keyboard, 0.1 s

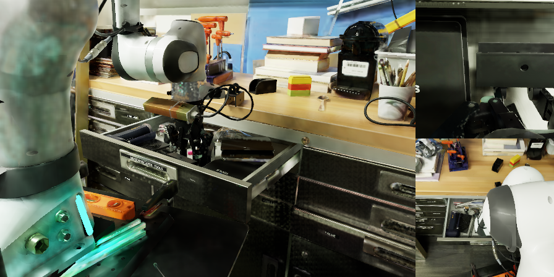R -49 356 781, -1 100 0, -81 0 59, 38. Camera 584, 0 35 94, 100 0 0

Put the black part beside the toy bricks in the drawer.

> x38
